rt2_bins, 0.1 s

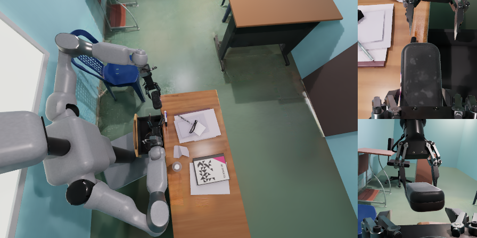R 432 97 388, 34 93 -17, 94 -32 13, 80. L 477 199 388, -2 -58 -81, -97 20 -12, 63. Camera 424 -282 1364, 13 26 -96, 90 -44 1

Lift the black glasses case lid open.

0 128 128 128 128 128 128 23 125 130 129 128 126 120 111
